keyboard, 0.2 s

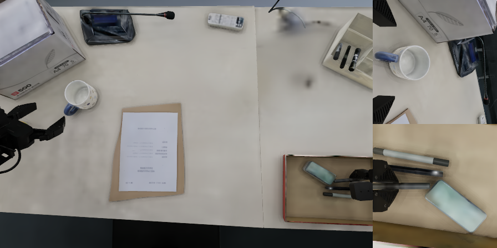R 528 941 -60, 0 100 -1, -10 1 100, 11. L -496 824 173, 29 72 64, 91 0 -41, 108. Camera 977, -6 99 15, 100 6 0

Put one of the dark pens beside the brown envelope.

R> a13 r42 w2 q2 x11
